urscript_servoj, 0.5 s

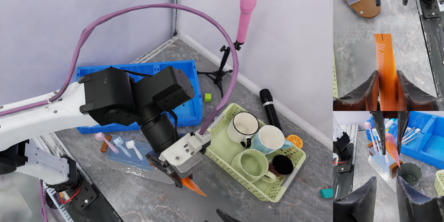R joints 19 60 55 0 -64 -1, 212 -62 340, 9 100 -3, 99 -9 -7, 26. L joints -30 87 94 -61 55 46, 228 27 307, -12 -88 -46, -99 12 3, 20. Camera 145 -3 767, 32 33 -89, 73 -69 0
servoj([0.3402, 1.0528, 0.9658, -0.0012, -1.1221, -0.0134]) # right
rq_move(176) # right
servoj([-0.5267, 1.5204, 1.6454, -1.0644, 0.9619, 0.8009]) # left
rq_move(194) # left

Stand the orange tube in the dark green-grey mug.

servoj([0.3402, 1.0537, 0.9657, -0.0012, -1.1221, -0.0134]) # right
rq_move(171) # right
servoj([-0.5341, 1.5407, 1.6834, -1.0588, 1.0192, 0.8141]) # left
rq_move(255) # left
